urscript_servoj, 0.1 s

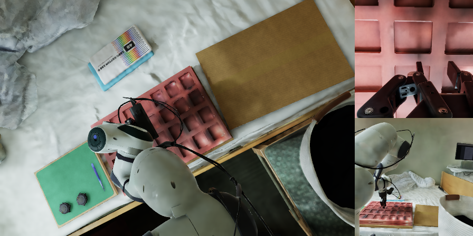R joints 3 49 33 -110 -57 142 -45, 340 -483 92, -10 -7 -99, -51 86 -1, 40. Camera -6 -457 1137, 20 -8 -98, -98 -2 -20
servoj([0.0516, 0.8574, 0.5745, -1.9206, -0.9874, 2.4748, -0.7891])
rq_move(140)

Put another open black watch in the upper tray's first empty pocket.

servoj([0.0524, 0.8357, 0.6427, -1.9842, -0.9579, 2.4767, -0.8001])
rq_move(141)
